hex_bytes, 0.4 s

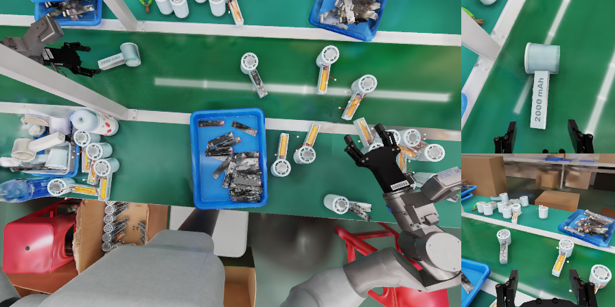R 309 482 61, -31 28 91, 95 0 33, 70. L -481 651 334, 47 82 32, 37 14 -92, 70. Camera 726, -2 100 3, 100 2 0

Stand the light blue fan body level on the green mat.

80080080080080080000080C7F28CC80C7F87E94BD
